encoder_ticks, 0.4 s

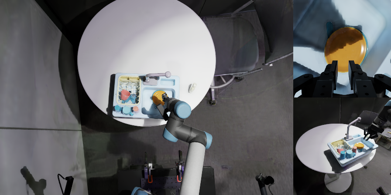R joints -203 -79 113 -135 -74 -141, 585 -30 150, 27 18 -95, 82 47 33, 16. Camera 413 88 1475, 15 -1 -99, -5 -100 0
-263,1152,3333,513,1207,439,16

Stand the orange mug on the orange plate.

-210,1212,3131,748,1196,493,16
